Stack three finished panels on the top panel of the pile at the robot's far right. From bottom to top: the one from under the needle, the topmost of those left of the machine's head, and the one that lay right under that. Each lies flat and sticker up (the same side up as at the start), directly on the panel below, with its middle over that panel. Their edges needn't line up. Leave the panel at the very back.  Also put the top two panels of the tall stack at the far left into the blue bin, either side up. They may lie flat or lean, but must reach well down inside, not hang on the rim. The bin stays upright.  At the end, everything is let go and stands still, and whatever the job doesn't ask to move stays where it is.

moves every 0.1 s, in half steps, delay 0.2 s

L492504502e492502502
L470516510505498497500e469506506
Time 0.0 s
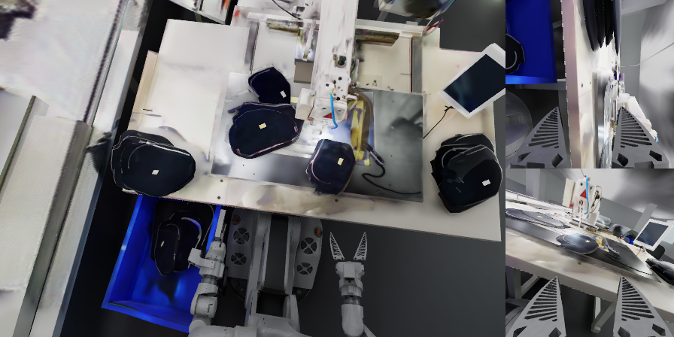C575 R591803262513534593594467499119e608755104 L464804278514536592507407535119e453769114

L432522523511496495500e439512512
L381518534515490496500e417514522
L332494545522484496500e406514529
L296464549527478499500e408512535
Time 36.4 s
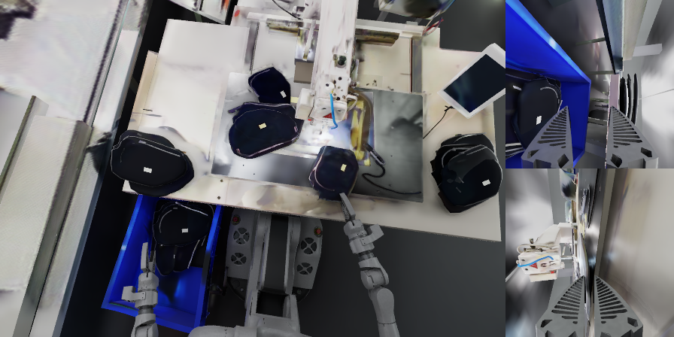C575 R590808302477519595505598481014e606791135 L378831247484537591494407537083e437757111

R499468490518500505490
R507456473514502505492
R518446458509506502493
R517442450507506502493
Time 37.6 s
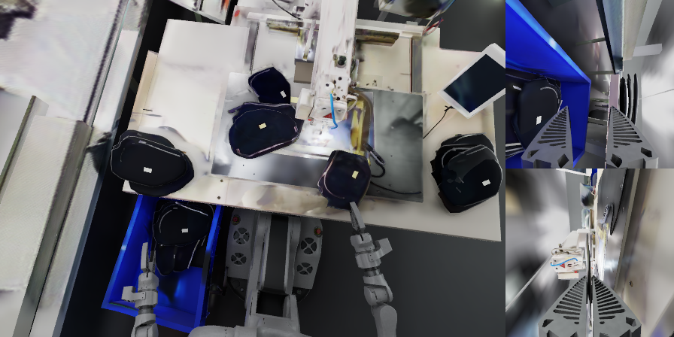C575 R594792291481504598501600497008e599787122 L378831247484537591494407537083e437757111

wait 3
R532498502500506500493
R561496502500514500493
R576498504501516502493
R555500504501512502493
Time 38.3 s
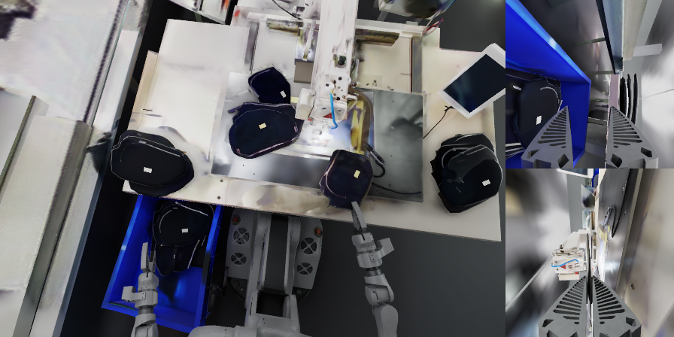C575 R597791291483503599502600497008e599787122 L378831247484537591494407537083e437757111

R557500503500512500493
R569496504500514500493
R580496503499516502493
R554498502499512502493
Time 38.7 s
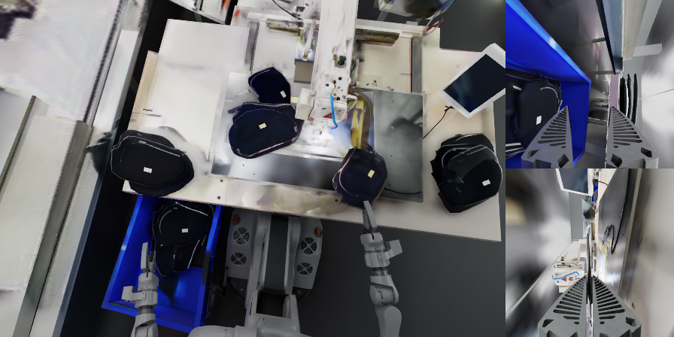C575 R610790292492503600502600497008e599788123 L378831247484537591494407537083e437757111

R555500504501512502493
R569498504501514502493
R582496505500516500493
R555498504500512500493
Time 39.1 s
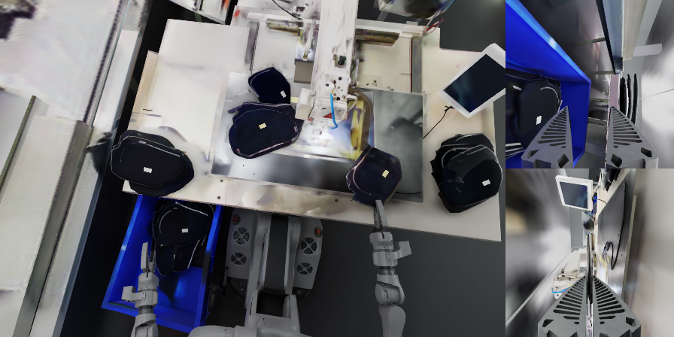C575 R622789293501503600501600497008e599789124 L378831247484537591494407537083e437757111

R555498504501512502493
R569498502501514502493
R580498503500516500493
R557498503500510500493
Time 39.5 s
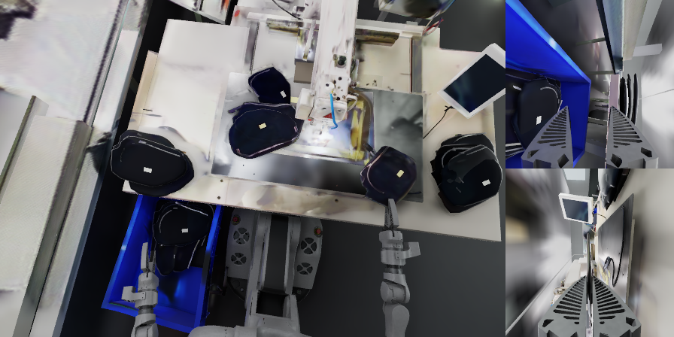C575 R634788294509503600501600497008e599790127 L378831247484537591494407537083e437757111

R557496503501510502493
R567496503501514502493e498514523
R578496504500516500493e499516527
R557496503500512500493
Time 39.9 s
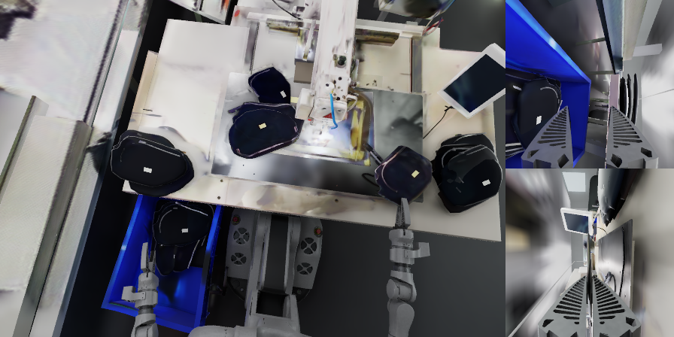C575 R647788294517503598500600497008e601792130 L378831247484537591494407537083e437757111

R557496503500512500493
R569496502500514500493
R580496503500516500493
R557496503500512500493
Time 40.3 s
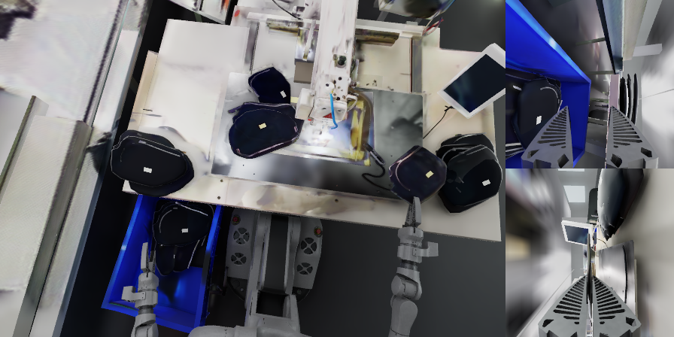C575 R659787295526503597500600497008e601794134 L378831247484537591494407537083e437757111

R557496503500512500493
R569496502500514500493
R577496502500516500493
R554496502500512500493
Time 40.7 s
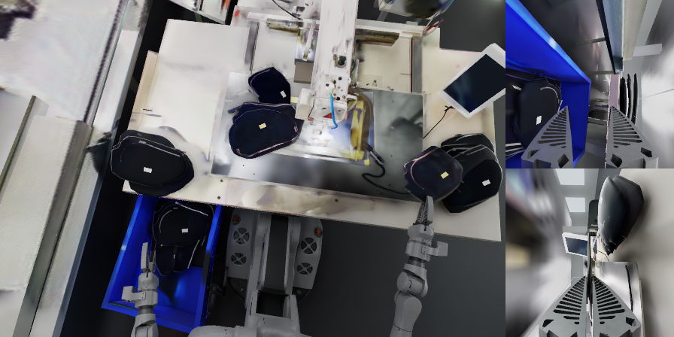C575 R670786295533503594499600497008e603795138 L378831247484537591494407537083e437757111

R553496504500510500493
R566498505500512500493
R576498504500516500493
R551500505500512500493
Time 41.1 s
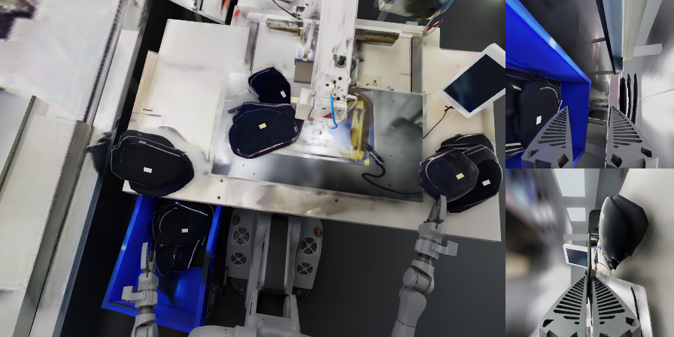C575 R684785296543503590499600497008e605796144 L378831247484537591494407537083e437757111

R551502505500510500493
R566506505498512501493
R576504504498514501493
R551500505500510500493e505504534
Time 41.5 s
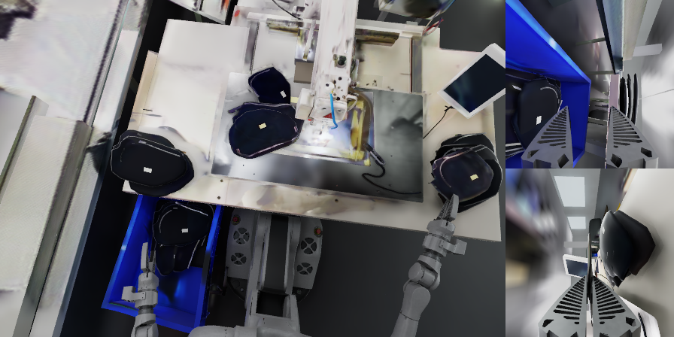C575 R696785296550503586499600497008e608796150 L378831247484537591494407537083e437757111

R545510504500508500493e503504532
R547522506498506501493
R545520506496506501493
R537512507
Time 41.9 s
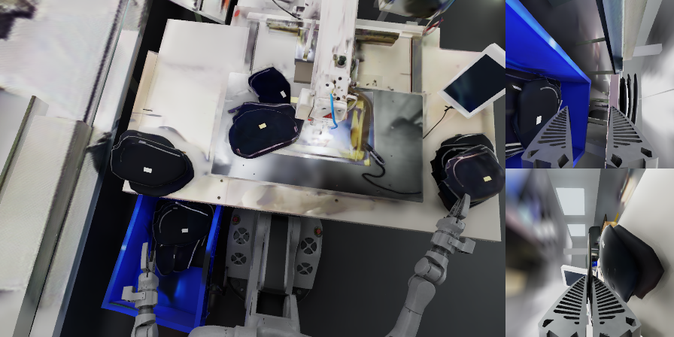C575 R708786297556504583498600496008e610796157 L378831247484537591494407537083e437757111

R528512505498502501493
R516518504497502503493
R503520505
R501520502497500503493
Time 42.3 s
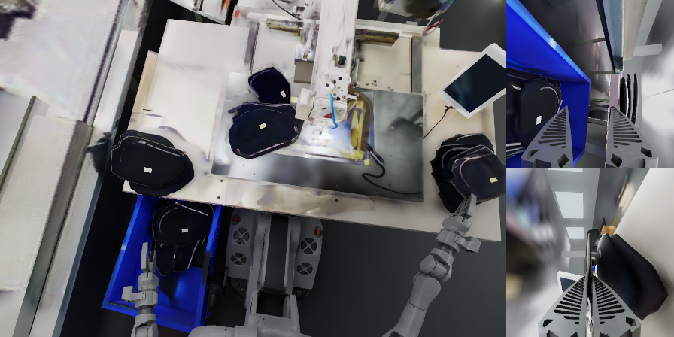C575 R716789297559506581498600494008e612795161 L378831247484537591494407537083e437757111

R502518499495500503493
R502518501
R502518501497500505493
R501518502
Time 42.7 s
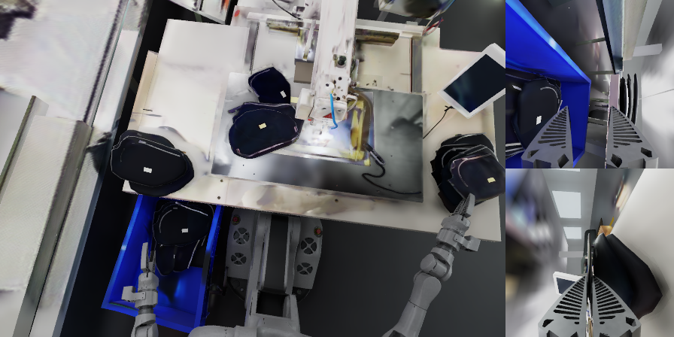C575 R716792298559509581496600492008e612795162 L378831247484537591494407537083e437757111

R500520500497500503493
R500518500
R498514501
R498514501
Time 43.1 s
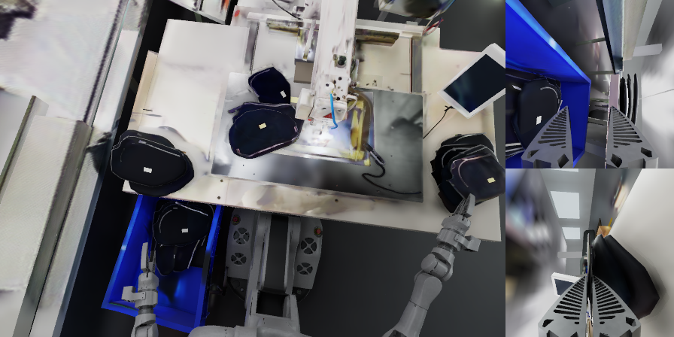C575 R717793298559510580495599491008e613795162 L378831247484537591494407537083e437757111

R498512501
R496512501
R496512501
R498510501
R500506500
R500504500
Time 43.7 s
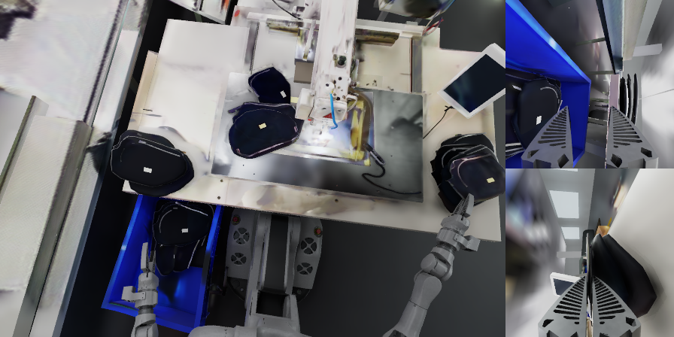C575 R716794298558511580495599491008e613795162 L378831247484537591494407537083e437757111

hold
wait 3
R500500500493500504514
R500498500488500509500
R500494500488500509512
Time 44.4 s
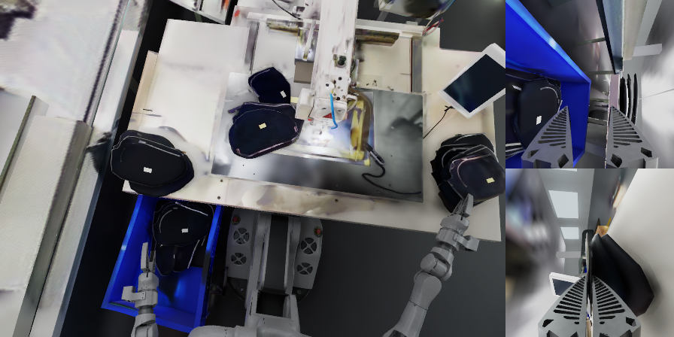C575 R716795298558512580494599489009e613795162 L378831247484537591494407537083e437757111

R502484499489500507500
R502482499489500507513
R504482501489500507512
R489480482495500503507
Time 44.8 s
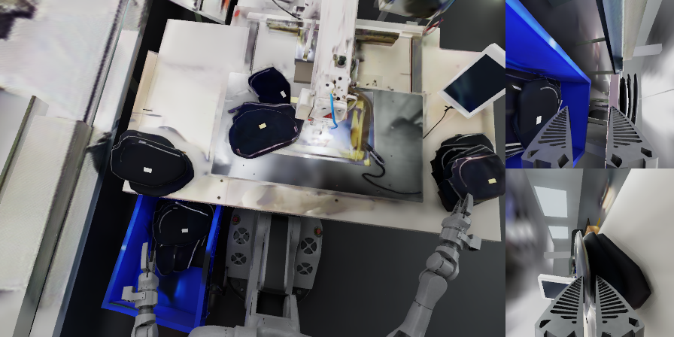C575 R716797298557525578486597479024e616792162 L378831247484537591494407537083e437757111

R476478463
R459480457501498498500
R451474457501494498500
R465480472
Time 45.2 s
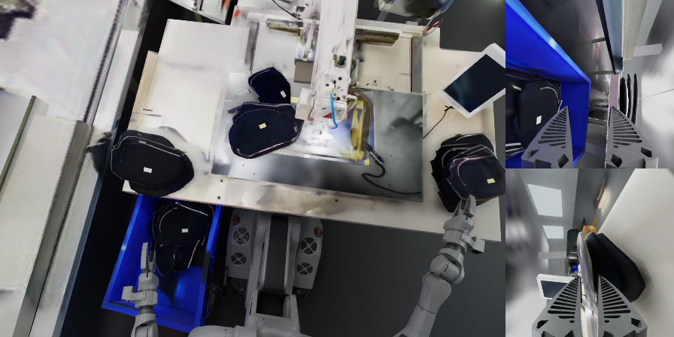C575 R712793294556529578483596477032e617791159 L378831247484537591494407537083e437757111

R448472483503490497500
R425450485507484494500
R417462493505484495500
R421486505501486498500
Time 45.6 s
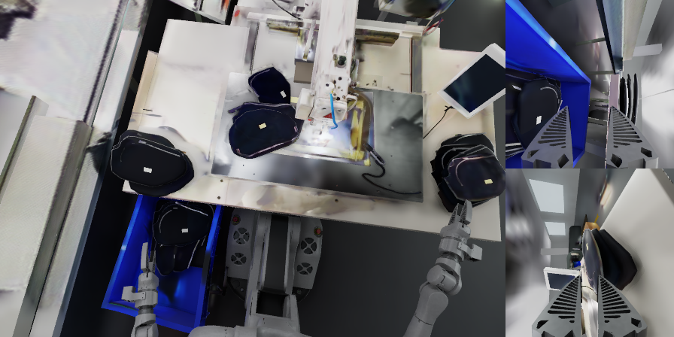C575 R703786289552526581486597478033e614792151 L378831247484537591494407537083e437757111

R430490511499488498500
R431494514499490498500
R429500519502490499500e481512497
R431504521502490499500e479514499
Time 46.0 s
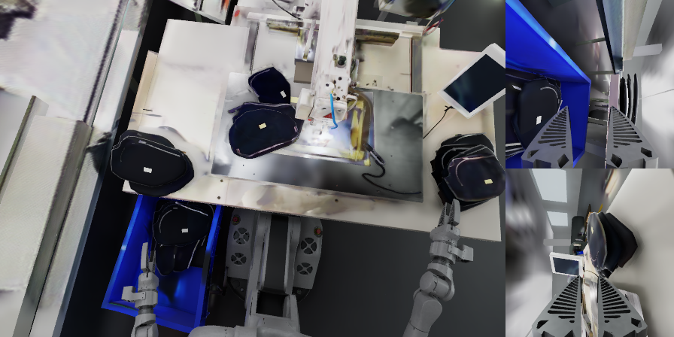C575 R690782290545524586489597478033e611792146 L378831247484537591494407537083e437757111

R458498513501494498500
R455492516501494498500
R439494521501492498500
R432494523501490498500
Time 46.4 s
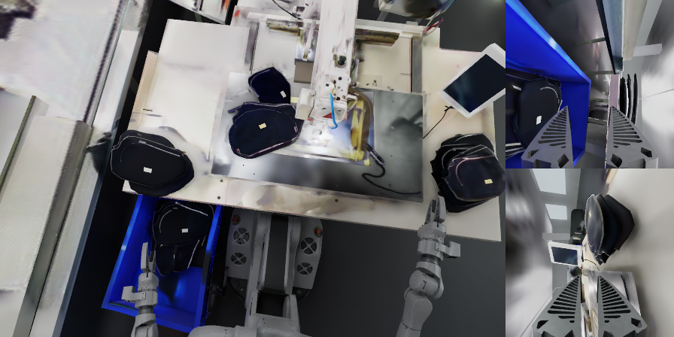C575 R676784294539525589490597478033e608794145 L378831247484537591494407537083e437757111

R458494513
R458496513501496498500
R443498518501494498500
R433494522501490498500
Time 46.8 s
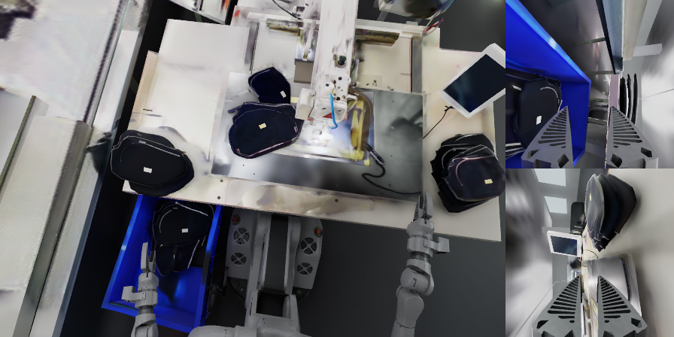C575 R664785297534525591491597477033e606795145 L378831247484537591494407537083e437757111

R461490515501494498500
R459492515501494498500
R443494520501492498500
R432494523501490498500
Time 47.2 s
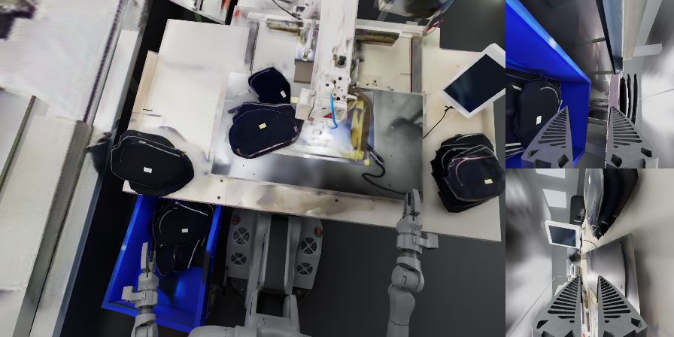C575 R653786301529525592492597476033e605796145 L378831247484537591494407537083e437757111

R459490515501494498500
R459490515503496497500
R444492521503494497500e489510513
R434490524504490499500
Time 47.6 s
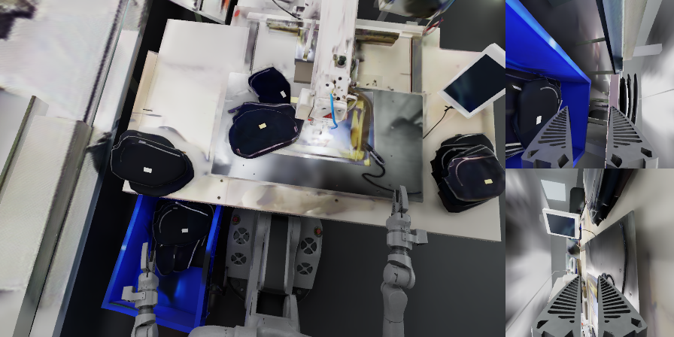C575 R641788305524525594494597475033e605797146 L378831247484537591494407537083e437757111

R461486515502494499500
R459490515501494498500
R444492521503492497500
R434492524504492499500
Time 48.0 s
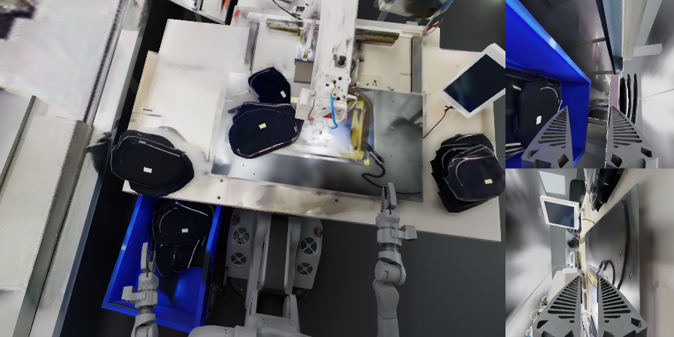C575 R631788308520525595495597475033e603798148 L378831247484537591494407537083e437757111

R459486517504496499500
R461486517503494497500
R446490521501492498500
R434490524501490498500
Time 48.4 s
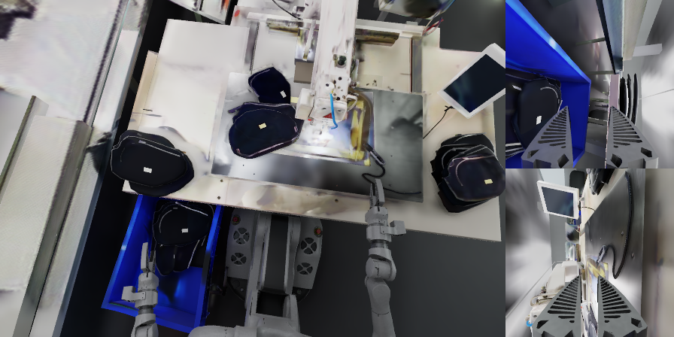C575 R619789312514525596496597475033e603799150 L378831247484537591494407537083e437757111

R461484517503494497500
R461488517504496499500e486510516
R443492520504494499500e483514521
R434490524504492499500
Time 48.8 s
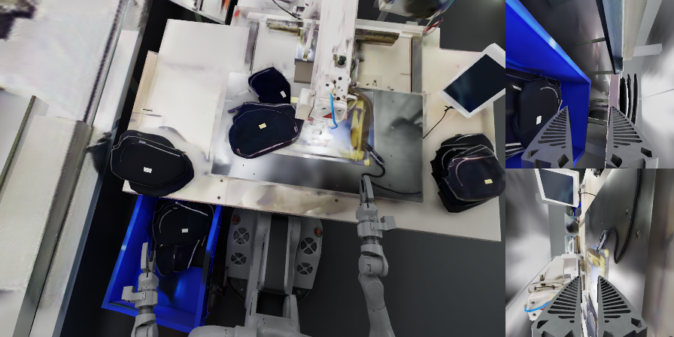C575 R608790316509526596498597474033e602800154 L378831247484537591494407537083e437757111

R463486516504494499500
R463488516504494499500
R444494521501492498500
R435492526503492497500
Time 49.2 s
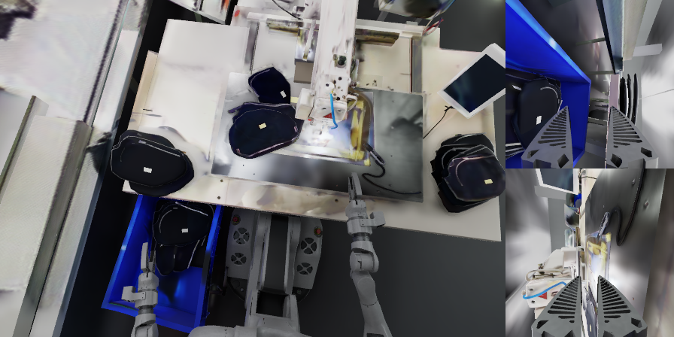C575 R596790319504525597499597475033e600802158 L378831247484537591494407537083e437757111

R466486520
R463488518504496499500
R446492521502492499500
R436492525502490499500
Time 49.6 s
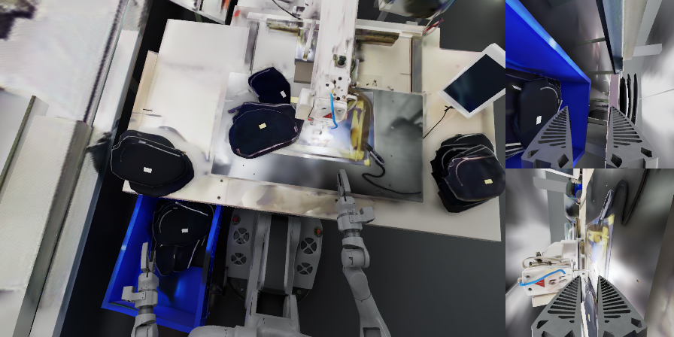C575 R585791323499525597501597475033e598804162 L378831247484537591494407537083e437757111

R463488518504494499500
R462490519504496499500
R442494522504492499500
R435492526502492499500
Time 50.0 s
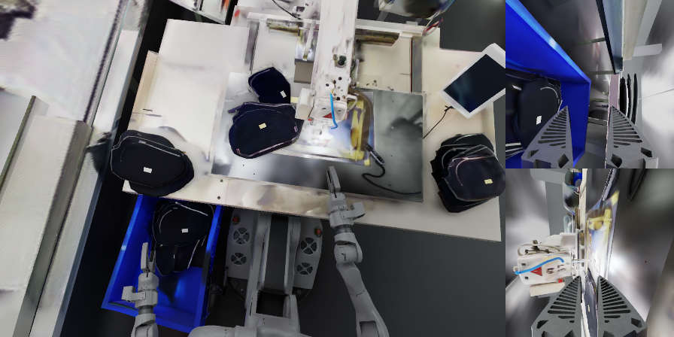C575 R574792326493525597502597475033e596805167 L378831247484537591494407537083e437757111

R462488519
R462486519504494499500
R446494523504492499500
R433494527504492499500
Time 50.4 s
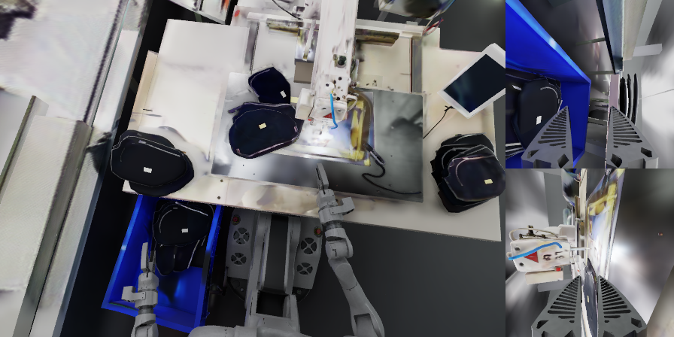C575 R562793330489526596503597475033e592806172 L378831247484537591494407537083e437757111

R460488519504496499500
R462490519504496499500
R444498521502494499500
R432498525502492499500
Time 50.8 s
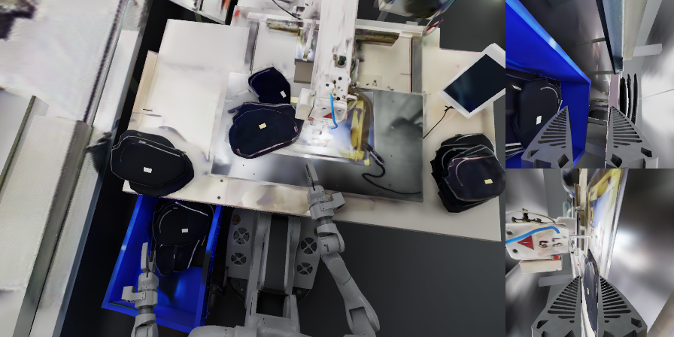C575 R552794334484525595504597475033e588807177 L378831247484537591494407537083e437757111

R459492517504494499500
R459496515
R443502518502496499500e462504519
R439502521
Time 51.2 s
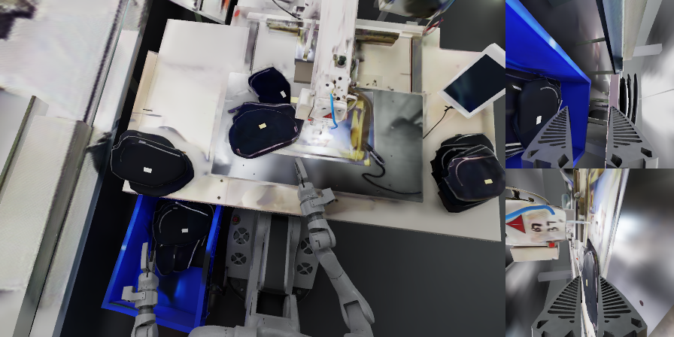C575 R540796337480526595506597475033e584807182 L378831247484537591494407537083e437757111

R459498515502496499500
R466498513
R468498513
R468498511502498499500
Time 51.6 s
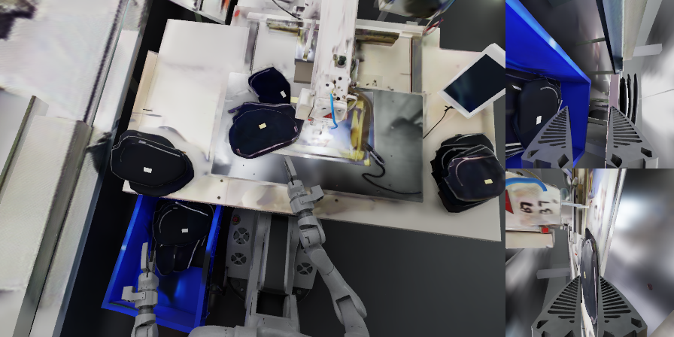C575 R530799340477526594506596474033e578808185 L378831247484537591494407537083e437757111

R478496510
R482494509
R486494508
R490492509
